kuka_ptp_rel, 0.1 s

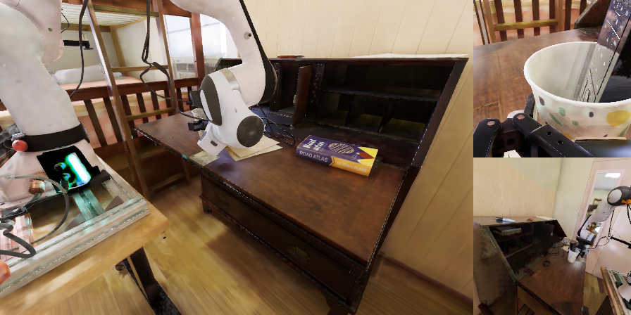R joints -32 33 -16 -130 67 87 14, 395 -107 53, 38 90 -22, 92 -39 -2, 82. Camera -40 -647 273, 65 59 -48, 66 -75 -2

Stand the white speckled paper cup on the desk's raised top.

PTP_REL {A1 -0.31, A2 0.24, A3 0.07, A4 0.26, A5 -0.10, A6 -0.86, A7 0.01}
GRIP(81.9)
